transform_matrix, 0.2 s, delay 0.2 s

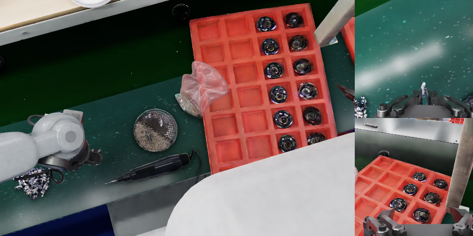R 287 -465 194, 74 28 -61, 35 -94 0, 89. L 296 202 53, 1 0 -100, -41 -91 0, 10. Camera 104 25 1084, 22 -7 -97, -29 -96 0
right matrix: 0.570 0.353 0.742 0.287 0.212 -0.936 0.283 -0.465 0.794 -0.004 -0.608 0.194; gripper: 0.089
left matrix: 0.911 -0.413 0.005 0.296 -0.413 -0.911 -0.003 0.202 0.006 0.001 -1.000 0.053; gripper: 0.010

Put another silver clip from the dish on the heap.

left matrix: 0.921 -0.389 -0.002 0.288 -0.389 -0.921 -0.003 0.253 0.000 0.004 -1.000 0.050; gripper: 0.000
